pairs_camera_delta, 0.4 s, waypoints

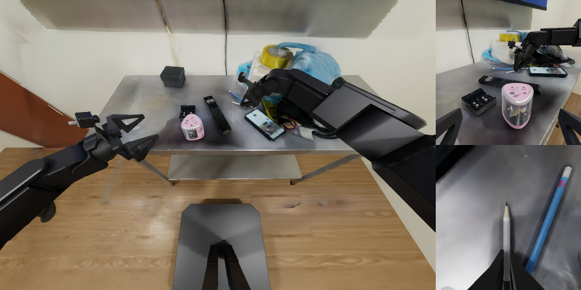R 120 -200 589, -50 21 84, 44 -77 46, 6. L -212 -54 365, 76 -54 35, 65 65 -39, 98. Base. Camera 423, 0 -50 -87

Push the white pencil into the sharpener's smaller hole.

R: position x=+0 y=-11 z=-36 rotation rx=+1.6 ry=+0.4 rz=-3.5 grip=-6 | L: position x=+0 y=+0 z=+0 grip=+1 | base forward=+0 left=+0 turn_left=+0.0
